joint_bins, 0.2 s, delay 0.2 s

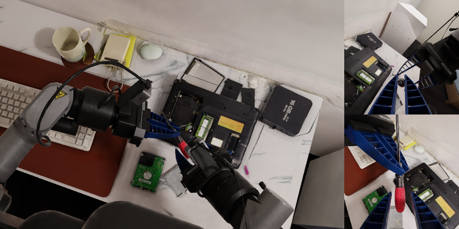R joints -19 -56 51 -135 156 -43 109, 297 -17 186, 43 64 -64, 83 -56 0, 37. L joints -10 33 -13 -102 -82 -66 -48, 319 22 225, 10 -95 -31, -78 -27 56, 12. Camera 144 -34 1177, 22 7 -97, 32 -95 0

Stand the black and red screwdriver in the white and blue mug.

126 114 123 124 110 112 135 49 128 139 140 136 140 117 135 0
